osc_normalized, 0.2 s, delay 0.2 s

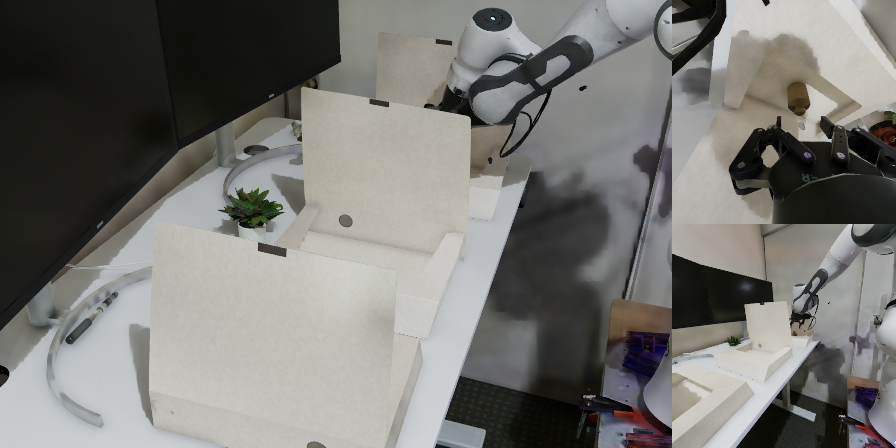R 533 -395 118, 27 -42 -87, 83 56 -1, 71. Camera 242 1088 745, 30 -81 -50, -94 -35 1

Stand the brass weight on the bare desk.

[0.007, -0.010, -0.094, -0.006, -0.007, 0.000, -0.63]
